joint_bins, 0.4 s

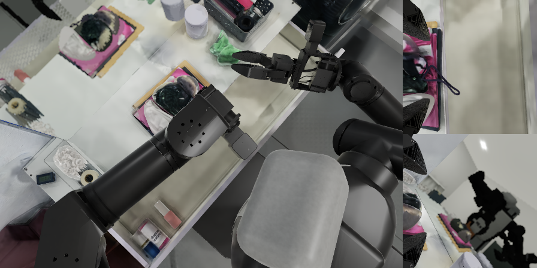R joints 44 -29 -40 -144 -96 29 10, 379 -244 151, 85 52 0, 36 -59 -72, 92. L joints 73 165 81 -114 -1 6 -81, 341 -83 67, 18 -2 -98, 8 100 -1, 92. Camera 227 43 792, 11 -13 -99, -75 -66 0

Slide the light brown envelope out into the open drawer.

155 116 140 124 62 112 79 255 128 128 128 128 128 128 128 255
